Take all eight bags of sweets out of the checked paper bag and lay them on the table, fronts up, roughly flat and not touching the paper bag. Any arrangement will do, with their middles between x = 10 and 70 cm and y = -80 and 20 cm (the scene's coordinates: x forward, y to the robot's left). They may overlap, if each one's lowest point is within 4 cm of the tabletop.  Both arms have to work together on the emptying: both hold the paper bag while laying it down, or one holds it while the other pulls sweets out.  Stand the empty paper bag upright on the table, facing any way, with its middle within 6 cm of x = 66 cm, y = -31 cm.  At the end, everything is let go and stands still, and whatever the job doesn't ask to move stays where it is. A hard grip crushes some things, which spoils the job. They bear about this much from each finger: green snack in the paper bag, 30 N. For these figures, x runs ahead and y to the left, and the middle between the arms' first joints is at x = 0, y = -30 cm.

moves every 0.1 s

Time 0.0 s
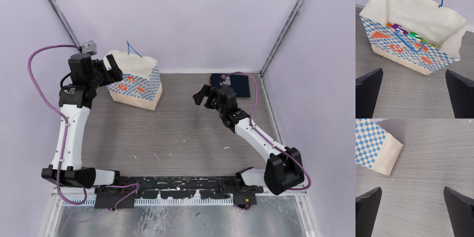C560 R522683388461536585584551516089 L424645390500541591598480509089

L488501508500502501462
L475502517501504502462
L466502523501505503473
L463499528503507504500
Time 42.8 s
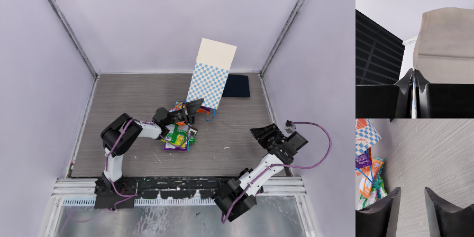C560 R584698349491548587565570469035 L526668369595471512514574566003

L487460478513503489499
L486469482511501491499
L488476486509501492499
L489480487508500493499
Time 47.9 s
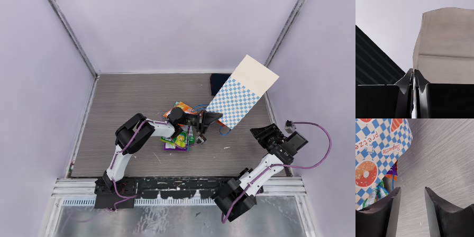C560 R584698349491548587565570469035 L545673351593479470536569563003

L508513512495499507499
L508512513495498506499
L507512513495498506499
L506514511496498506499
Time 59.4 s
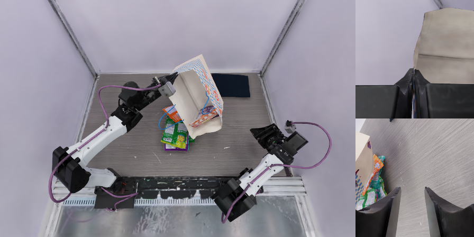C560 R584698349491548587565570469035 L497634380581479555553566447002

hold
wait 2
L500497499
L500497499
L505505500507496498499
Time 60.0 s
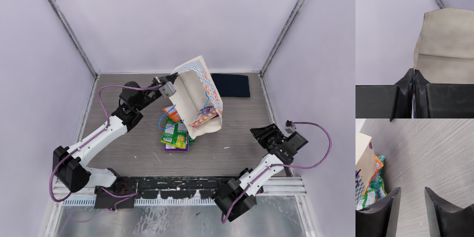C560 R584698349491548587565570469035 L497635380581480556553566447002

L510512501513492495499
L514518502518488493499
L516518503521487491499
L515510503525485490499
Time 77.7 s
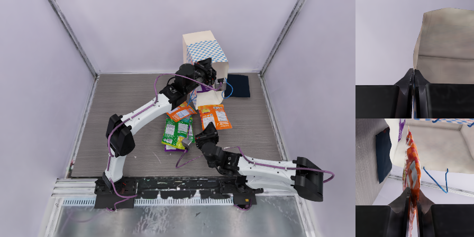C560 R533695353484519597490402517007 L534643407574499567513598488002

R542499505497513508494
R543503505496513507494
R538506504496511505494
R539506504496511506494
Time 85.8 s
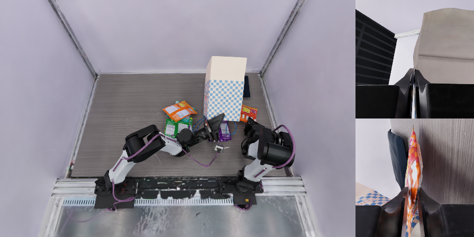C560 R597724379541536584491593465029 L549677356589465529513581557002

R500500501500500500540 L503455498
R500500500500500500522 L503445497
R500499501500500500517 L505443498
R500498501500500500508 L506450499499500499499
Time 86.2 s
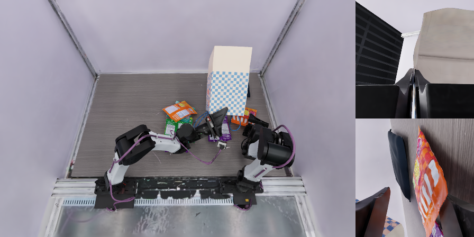C560 R597724379541536584491593465065 L549660354588462527516580558002

R493497487498500501500 L502458505495496499499
R486496474495500503500 L498464511491492498499
R482499465492500504500 L495469515489490497499
R481496464488498501500 L490474519487488496499
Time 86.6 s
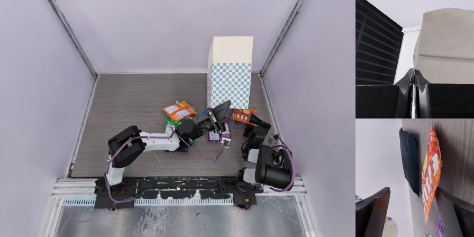C560 R595714374542530585492595470065 L549649355586462533516583554002

R482499466483497498500 L485478522486486494499
R484506468480497496500 L484483522486486494499
R488503475478496491500 L483484523486485493499
R492501482476495488500 L481483523485485492499
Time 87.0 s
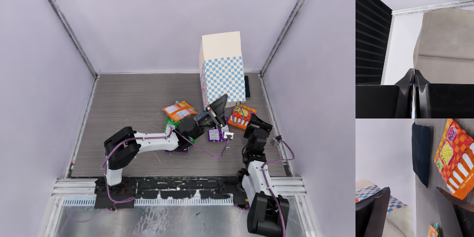C560 R590703367542528586498596471065 L545645360580464548513588545002

R495499487477494486500 L481483521486485492499
R496490488480493484500 L479481521487485491499
R496485489482492482500 L479480520487485490499
R495483491484492483500 L480482520487486490499
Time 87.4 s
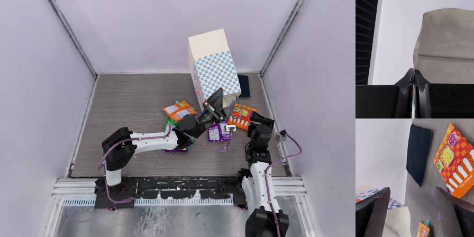C560 R589694366543530585512592462065 L540641365570465562514592536002

R493497489486486488500 L477483523486485488499
R491515487487480495500 L474484525485484486499
R488528485488475500500 L471485528485483482499
R481532486489469503500 L469486528486484480499
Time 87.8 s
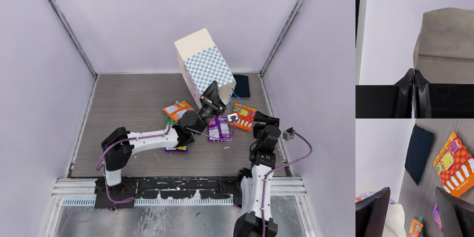C560 R592690362538529588522589461065 L533637371556466575522594527002

R471535487489464505500 L468489529487484478499
R466536487490461507500 L469495532487484478499
R464534487492460508500 L468498535487483478499
R463532486493459509500 L470502537487484478499
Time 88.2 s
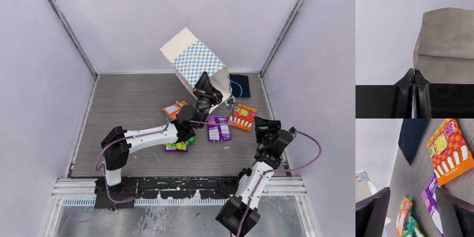C560 R590696359515535592529588462065 L523630378536463586541589522002

R463529484495459509500 L473509539486484479499
R464524483497460509500 L475516540486485480499
R466518483499461509500 L475519542486486481499
R468510483502462508500 L473519543487486481499
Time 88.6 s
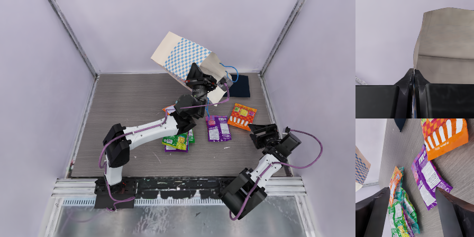C560 R585706355485543589531588463065 L512627387514465593558579521002

R474500488504470506500 L482519534490490487499
R475500486505472506500 L482518534490490486499
R475502485505471507500 L482519535489491486499
R479501487504477508500 L489519530491493489499
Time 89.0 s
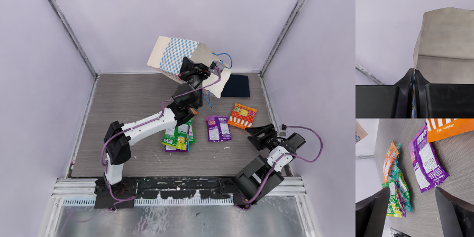C560 R582709352463543583537588471065 L503626395499470596569569522002

R478505486503476511500 L483520534491491488499
R475507484503476511500 L480523536490491486499
R479502488504480511500 L487524532491493489499
R479510491504484512500 L482528534491492488499
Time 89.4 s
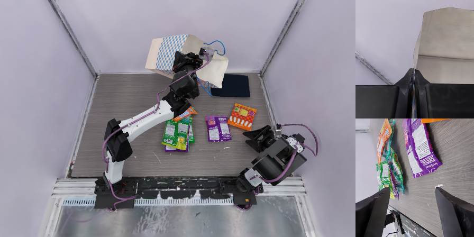C560 R580715349447544572539589475065 L495626402487476596577559525002

R477516492503487513500 L480532535491491487499
R479515496503490514500 L485532532492492489499
R481514498502493514500 L480534535492491487499
R484510502503497511500 L477535536491491486499
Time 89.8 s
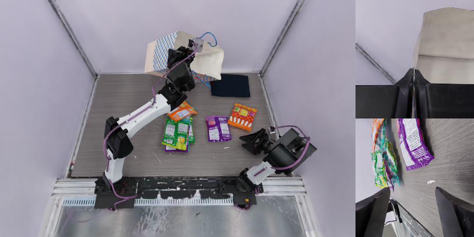C560 R578723348438542566536590477065 L487629409476483596583548529002

R486505503503499510500 L481533533492492487499
R485507502502500511500 L478535534491493486499
R485508502500501513500 L477539535491494485499
R485507502499502514500 L480541534490495486499
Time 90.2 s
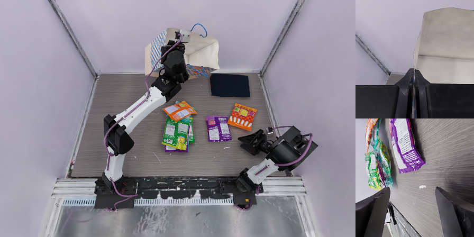C560 R577728349438542566538590478065 L478632416467491594587536533002

R485502501499502514500 L479546536489499486499
R486495500500501513500 L481551537488503486499
R487492499501501512500 L485553536487506487499
R485491498500500513500 L485553535487507486499
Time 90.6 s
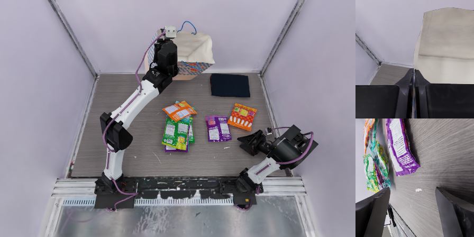C560 R577730349439542567537590478065 L469641425466503594591526532002

R485491498500500513500 L486552534488508484499
R484491497500500514500 L489552533488508484499
R485491497500500512500 L489556532488508485499
R489491497500500510500 L491558530488507486499
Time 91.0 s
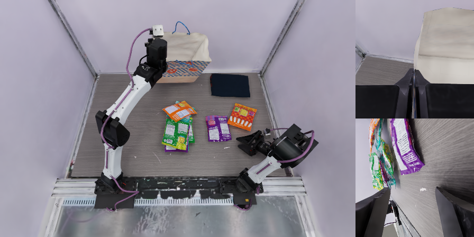C560 R575730349436538567531592477065 L462649432474515595596515524002

R493492499500500506500 L497550524490506490499
R497495500500500504500 L499552522490505491499
R500498500 L500554520489504493499
L499555519489503494499
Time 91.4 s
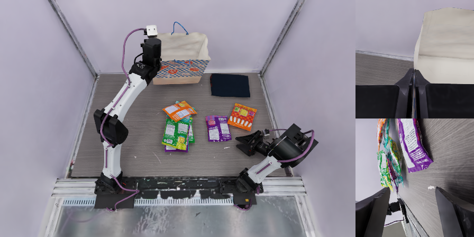C560 R573728349434534567525594477065 L461655437481521596598506519002

R502501501 L498550516490501497499
R503501501501500497500 L496546515491500497499
R504501502502500497500 L497542514492500497499
R504501502502500497500 L496541514492500497499
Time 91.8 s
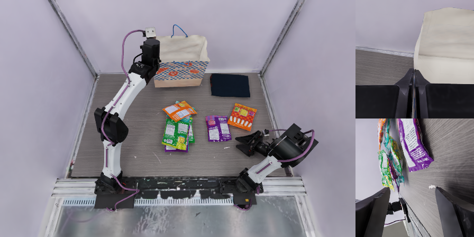C560 R573728348434534567524594476065 L460660439483525595599503517002

R503501502502500497500 L495541514492500498499
R503501502501500497500 L495540513492500498499
R503501502 L495539512493500498499
R503501501 L495538512493500498499
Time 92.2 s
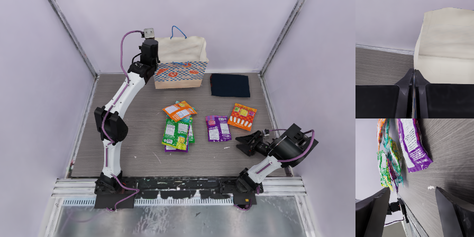C560 R573728349434534567525594477065 L459664440485528595599502515002

R502500501 L496536511494499499499
L496532510495499499499
L497531510495498499499
L498530509495498500499
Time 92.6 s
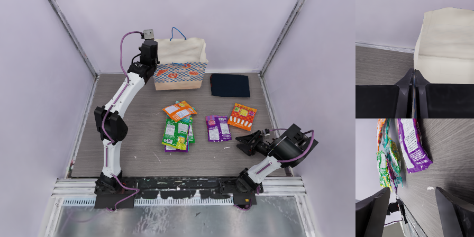C560 R574728349434534567526594478065 L459666440486530594599501515002

L497527509496498500499
L497527509496498500499
L497524508496499500499
L497517506
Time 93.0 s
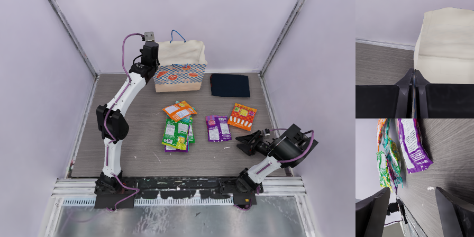C560 R574728349434534567526594478065 L458672442484533593599502516002

L499507503
hold
L502495499
L502495499
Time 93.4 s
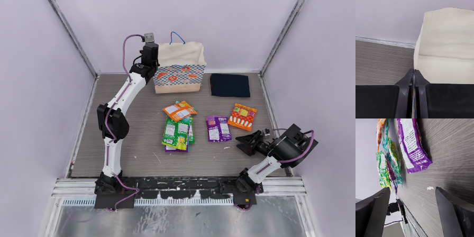C560 R574728349434535567526594477065 L458674443484534593599502516002

L502495499
L501496499
L501495499
L501495499
L501496499
L501496499
L501496499
L501496499
L501496499
L501496499
L500496499
L500496499
L500496499
L500496499
R499499505504494497505 L499496500501499500540
R497498510509489493505 L499496500501499500540
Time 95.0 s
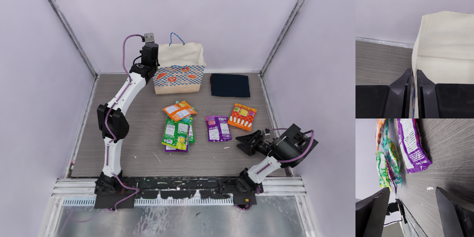C560 R574728350434535566529594479067 L458674443484534593599501516024

R496498513512485491500 L499481499505500501540
R493499511512484491500 L498467499509499502540
R493501506508487495500 L497462499511499502540
R492502506508487495500 L495452498514499503529
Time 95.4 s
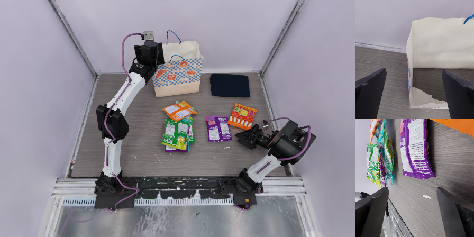C560 R573726354428535560541591496069 L458668444485528595599500516081

R492502507509486495500 L494446498516499504508
R492503507508487495500 L493453499513498504500
R492504509508486495500 L492460489510498502500
R492506510509485495500 L491467479507499500500
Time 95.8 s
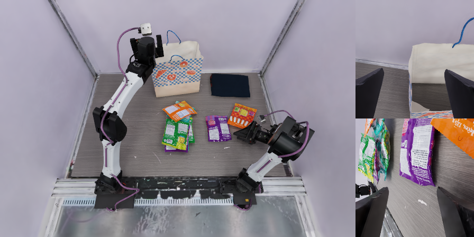C560 R572726357423535554547587510069 L458654443485515598599498515086

R493507508507486496500 L491473477504499499500
R491508508506486497500 L490481467500500497500
R490509507505486498500 L491491463497500494500
R488510509505485497500 L491508458492501492500
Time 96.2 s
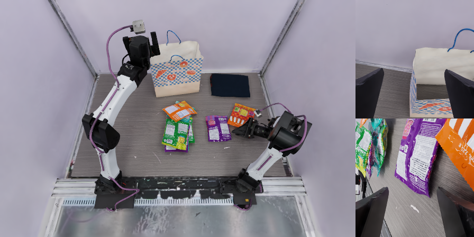C560 R570727362418535546549584524069 L455643432486511598599492515086

R482510508503487499500 L493515456489502491500
R477510505501490500500 L494518456487503490500
R473509502498493501500 L496521456486504490500
R475509503496496502500 L495535460484509489500
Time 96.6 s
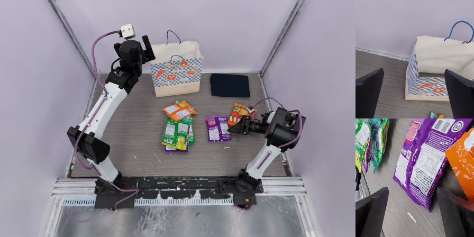C560 R564728365414536537548581533069 L452640418490516598597480513086

R477508501494499503500 L494548463483513488500
R484506499494501503500 L498550475484512491500
R485504499495502503500 L495551479485513490500
R484502500496502503500 L496549478485515488500
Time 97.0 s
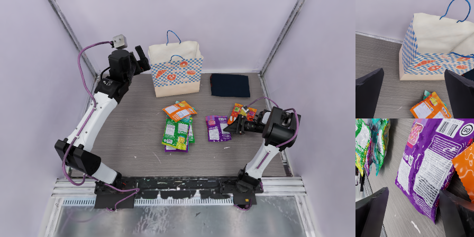C560 R559729365413536535546584529069 L449648408503526597595471505086

R485502499497501502500 L498546481487514490500
R483502500495501503500 L497540478488515488500
R482501501494502504500 L499538475489517486500
R485501499494502503500 L500536479490515488500
